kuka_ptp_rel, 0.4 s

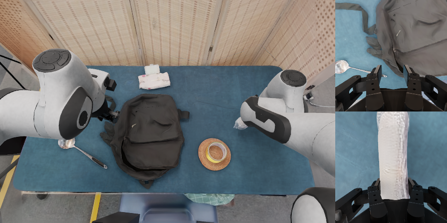R joints -8 20 -2 -122 -10 147 11, 583 -368 115, 7 -12 -99, -85 -52 0, 45. L joints 2 -21 -2 -141 0 122 -35, 433 250 291, 3 1 -100, -17 -99 -2, 40. Camera 216 2 888, 41 5 -91, 10 -99 -1

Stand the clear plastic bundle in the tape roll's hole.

R: PTP_REL {A1 0.06, A2 0.02, A3 -0.04, A4 -0.03, A5 0.00, A6 0.04, A7 0.05}
R: GRIP(4.6)
L: PTP_REL {A1 -0.26, A2 0.07, A3 0.33, A4 0.03, A5 0.06, A6 -0.01, A7 -0.02}
L: GRIP(39.7)
